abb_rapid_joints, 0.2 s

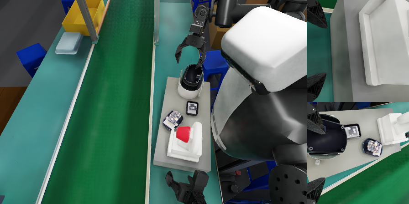R joints 76 -32 -76 -151 -21 23 78, 157 -352 300, 20 46 -87, 92 -39 0, 92. L joints -23 81 -81 -128 2 8 -14, 190 136 67, 11 -64 -76, -95 14 -26, 92. Camera 311 245 922, 2 -52 -85, -100 -3 0
T_ROB_R: MoveAbsJ [76.3,-32.1,-75.5,-150.6,-20.9,23.2,78.0], vmax, fine, tool0;
T_ROB_R: g_MoveTo 92.4;
T_ROB_L: MoveAbsJ [-22.9,80.7,-81.3,-128.2,1.5,8.3,-14.2], vmax, fine, tool0;
T_ROB_L: g_MoveTo 92.1;

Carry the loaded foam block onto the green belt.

T_ROB_R: MoveAbsJ [76.0,-31.7,-77.6,-150.3,-22.1,23.1,79.7], vmax, fine, tool0;
T_ROB_L: g_MoveTo 92.0;
